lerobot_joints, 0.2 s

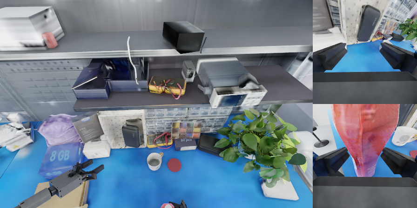R joints 83 -80 -135 -83 15 1 -8, 244 -37 97, 42 78 -47, 88 -48 -1, 73. L joints 114 100 -95 -89 91 -26 -98, 445 310 174, 72 -55 -43, -46 -84 29, 74. Torso joints 117. Base. Camera 104 4 932, 72 0 -70, -1 -100 -1
{"right_j1.pos": 83.4, "right_j2.pos": -79.5, "right_j3.pos": -135.0, "right_j4.pos": -82.7, "right_j5.pos": 15.1, "right_j6.pos": 0.9, "right_j7.pos": -7.6, "right_grip.pos": 99, "left_j1.pos": 114.3, "left_j2.pos": 99.7, "left_j3.pos": -95.5, "left_j4.pos": -89.2, "left_j5.pos": 90.7, "left_j6.pos": -26.4, "left_j7.pos": -98.3, "left_grip.pos": 100, "t1.pos": 117.0, "forward.pos": 0.0, "left.pos": 0.0, "turn_left.pos": 0.0}

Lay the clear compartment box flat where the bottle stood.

{"right_j1.pos": 82.1, "right_j2.pos": -78.3, "right_j3.pos": -135.0, "right_j4.pos": -84.6, "right_j5.pos": 15.1, "right_j6.pos": 0.9, "right_j7.pos": -7.6, "right_grip.pos": 100, "left_j1.pos": 114.3, "left_j2.pos": 99.7, "left_j3.pos": -95.5, "left_j4.pos": -89.2, "left_j5.pos": 90.7, "left_j6.pos": -26.4, "left_j7.pos": -98.3, "left_grip.pos": 100, "t1.pos": 117.0, "forward.pos": 0.0, "left.pos": 0.0, "turn_left.pos": 0.0}
